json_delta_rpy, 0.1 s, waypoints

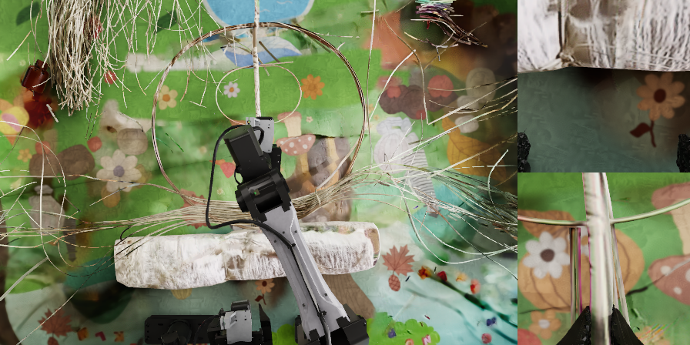R 504 -8 74, 41 -2 -91, -3 -100 0, 12. L 95 36 95, 34 5 -94, 10 -99 -1, 94. Camera 447 -6 722, -1 0 -100, 0 -100 0

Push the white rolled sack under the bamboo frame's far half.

{"right": {"position": {"x": -2.1, "y": -23.6, "z": 39.3}, "rotation": {"roll": 0.1, "pitch": -0.2, "yaw": -0.3}, "grip": 0.00}, "left": {"position": {"x": -0.3, "y": -0.2, "z": -0.3}, "rotation": {"roll": -0.1, "pitch": -0.1, "yaw": 0.3}}}
